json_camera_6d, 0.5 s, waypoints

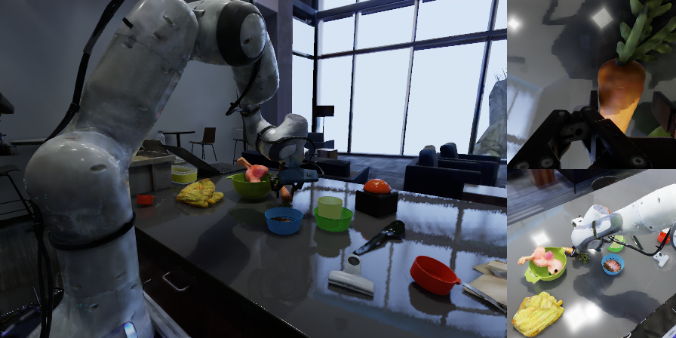R 127 106 998, -4 80 61, -99 4 -12, 54. Camera 345, -2 -98 -21
{"arm": {"position": [0.127, 0.106, 0.998], "rotation": [0.119, 0.605, -0.787, -0.992, 0.040, -0.118], "gripper": 0.054}}

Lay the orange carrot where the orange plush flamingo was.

{"arm": {"position": [0.134, 0.111, 1.013], "rotation": [0.099, 0.621, -0.777, -0.995, 0.039, -0.096], "gripper": 0.013}}
